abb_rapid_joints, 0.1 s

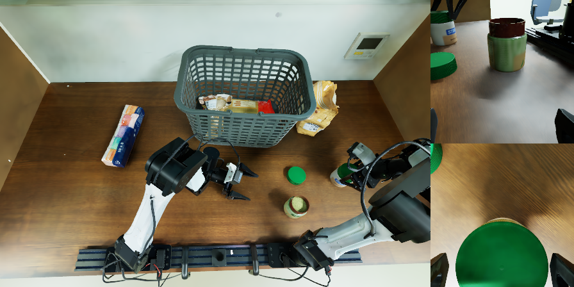R joints -53 106 74 -61 -24 -93, 249 -469 79, 30 28 -91, 67 -75 -1, 86. L joints -37 137 48 68 75 20, 218 -120 39, -38 -92 -7, -93 38 3, 88. Camera -18 27 802, 48 -2 -88, -2 -100 2
T_ROB_R: MoveAbsJ [-52.6,106.4,73.7,-60.9,-23.8,-93.3], vmax, fine, tool0;
T_ROB_R: g_MoveTo 85.7;
T_ROB_L: MoveAbsJ [-37.4,137.1,48.4,68.5,75.0,20.5], vmax, fine, tool0;
T_ROB_L: g_MoveTo 88.3;

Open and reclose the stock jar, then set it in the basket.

T_ROB_R: g_MoveTo 82.3;
T_ROB_L: MoveAbsJ [-37.4,137.1,48.4,68.5,75.1,20.7], vmax, fine, tool0;
T_ROB_L: g_MoveTo 88.4;
